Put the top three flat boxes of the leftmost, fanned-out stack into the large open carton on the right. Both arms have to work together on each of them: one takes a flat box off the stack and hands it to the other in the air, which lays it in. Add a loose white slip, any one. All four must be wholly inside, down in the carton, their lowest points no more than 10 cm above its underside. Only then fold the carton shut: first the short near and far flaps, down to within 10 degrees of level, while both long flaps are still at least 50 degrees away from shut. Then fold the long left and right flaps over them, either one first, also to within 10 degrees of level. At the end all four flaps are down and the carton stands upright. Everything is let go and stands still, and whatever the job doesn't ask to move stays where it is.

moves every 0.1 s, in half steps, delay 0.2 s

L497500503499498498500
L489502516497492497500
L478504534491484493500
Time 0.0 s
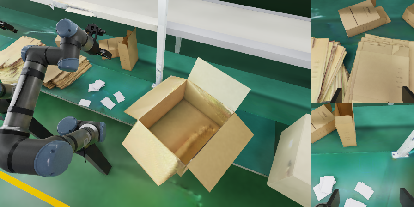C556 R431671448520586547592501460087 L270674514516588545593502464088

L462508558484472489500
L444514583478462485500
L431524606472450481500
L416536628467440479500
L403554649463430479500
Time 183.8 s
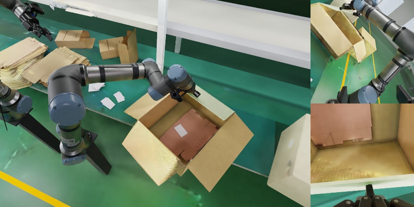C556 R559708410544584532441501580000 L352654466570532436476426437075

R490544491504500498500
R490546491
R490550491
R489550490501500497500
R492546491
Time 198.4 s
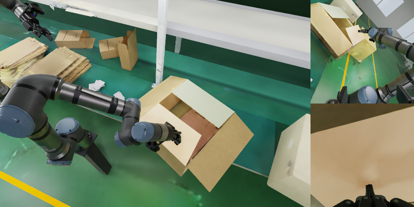C556 R535714350557576532451500587000 L352654466570532436476426437075

R518528523496500506500
R514520518
R509510511
R507472486500498500500
R508436464502496499500
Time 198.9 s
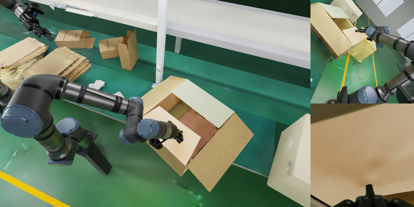C556 R537719354554579530451500587000 L352654466570532436476426437075

R510414428504492498500
R513400399506490498500
R515398378505488496500
R515400365507486495500
R515404358507486495500
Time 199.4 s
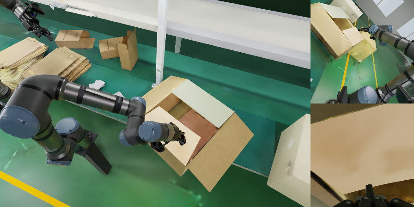C556 R539709345553578533448499586000 L352654466570532436476426437075

R516404356507486495500
R515404354507486495500
R515404354507486495500
R515404354507486497500
R515404354507486497500
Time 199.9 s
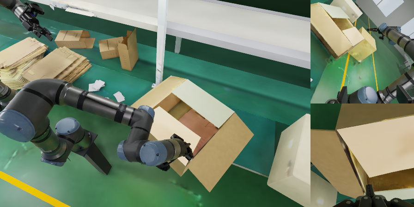C556 R541695324552576540442497582000 L352654466570532436476426437075

R511426389506490498500
R508448422506492498500
R502470455
R501484478
R502492488
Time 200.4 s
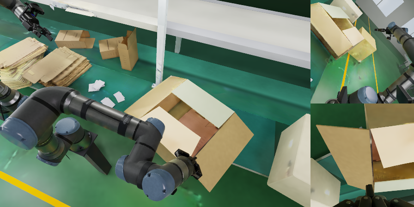C556 R543684307551574545438495578000 L352654466570532436476426437075

R500494496
R501496497
hold
hold
hold
